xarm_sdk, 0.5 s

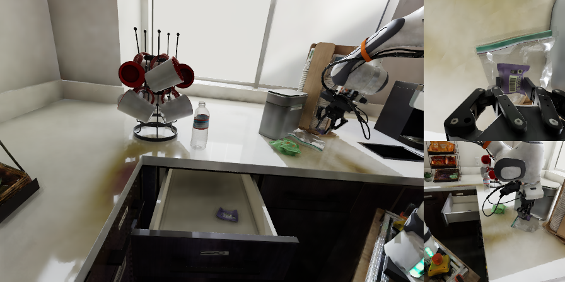R 410 -370 85, 23 -2 -97, 96 -13 24, 45. Camera 172 682 369, 60 -69 -41, -71 -69 12
arm.set_servo_cartesian([409.8, -370.4, 85.0, 166.4, -0.5, 82.5])
arm.set_gripper_position(428)

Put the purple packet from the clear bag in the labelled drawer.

arm.set_servo_cartesian([404.7, -366.4, 87.4, 167.1, -0.4, 82.3])
arm.set_gripper_position(404)
